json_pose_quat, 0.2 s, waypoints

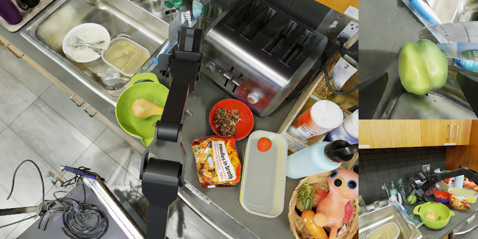R 545 310 82, 53 42 -74, 63 39 67, 86. Camera 173 35 742, 26 23 -94, 61 -79 -2
{"arm": {"position": [0.545, 0.310, 0.082], "rotation": [0.146, 0.441, 0.821, 0.333], "gripper": 0.086}}

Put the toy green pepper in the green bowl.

{"arm": {"position": [0.553, 0.315, 0.072], "rotation": [0.145, 0.440, 0.820, 0.336]}}
